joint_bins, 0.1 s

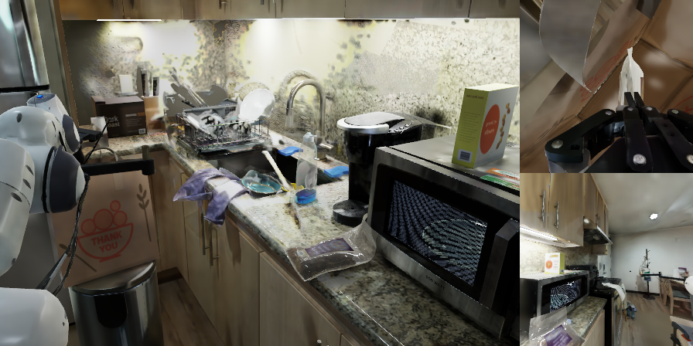R joints 82 64 10 -43 -22 128 -137, 80 890 73, 17 37 -91, 81 -57 -8, 3. Camera 213 -420 573, 31 88 -35, 94 -33 0

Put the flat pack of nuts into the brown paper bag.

128 129 128 129 128 127 128 6
